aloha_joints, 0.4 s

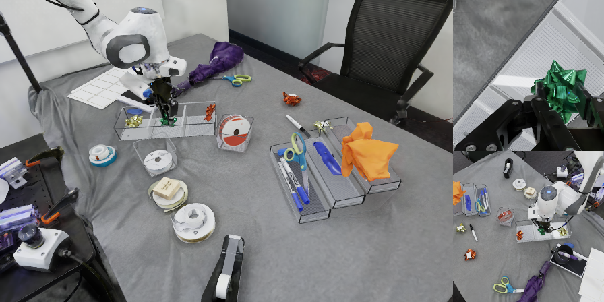R joints 6 30 -3 -126 4 156 -5, 546 32 39, -1 0 -100, -7 100 0, 35. Camera 259 -752 602, 41 62 -67, 80 -59 -6
[0.105, 0.529, -0.046, -2.196, 0.062, 2.725, -0.086, 0.40]

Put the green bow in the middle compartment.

[0.101, 0.568, -0.041, -2.182, 0.066, 2.761, -0.090, 0.09]
